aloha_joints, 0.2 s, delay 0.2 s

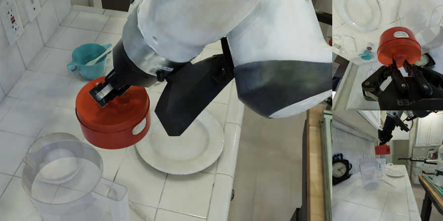R joints -21 -21 42 -130 -17 137 57, 545 156 300, 50 -26 -82, 44 90 -1, 26. Camera 370 564 732, 14 -66 -74, -98 -20 0
[-0.375, -0.364, 0.728, -2.265, -0.304, 2.394, 0.997, 0.29]

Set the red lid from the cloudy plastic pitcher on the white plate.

[-0.328, -0.534, 0.610, -2.484, -0.251, 2.492, 0.963, 0.00]
